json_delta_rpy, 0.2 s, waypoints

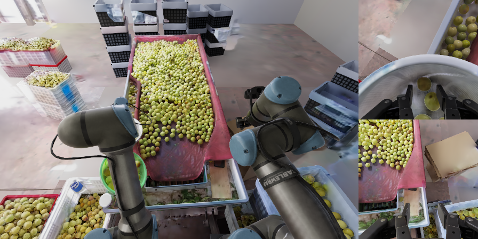R 393 -311 537, 40 -11 -91, -2 -99 12, 52. L 706 379 154, 24 28 -93, 52 -85 -12, 45. Camera -81 -9 1083, 68 -2 -73, 0 -100 2

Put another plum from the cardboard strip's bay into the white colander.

{"right": {"position": {"x": 15.9, "y": -12.4, "z": -62.2}, "rotation": {"roll": -14.2, "pitch": 8.0, "yaw": -1.2}}, "left": {"position": {"x": -13.8, "y": -16.0, "z": 52.2}, "rotation": {"roll": 0.0, "pitch": -0.1, "yaw": 0.0}}}
